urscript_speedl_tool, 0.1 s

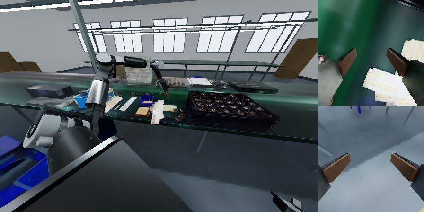R 754 780 147, 46 65 61, 78 2 -62, 74. L 85 375 770, 42 91 7, 18 -1 -98, 56. Base. Head 40 33. Camera 437, 0 55 84, 100 0 0

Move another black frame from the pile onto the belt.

speedl(in_tool([0.000, 0.000, 0.000, 0.00, 0.00, 0.00]), a=5) # right
rq_move(0) # right
speedl(in_tool([0.037, 0.299, 0.019, -0.09, 0.01, 0.16]), a=5) # left
rq_move(66) # left
set_base([0.000, 0.000, 0.00])
set_head([0.00, 0.00])
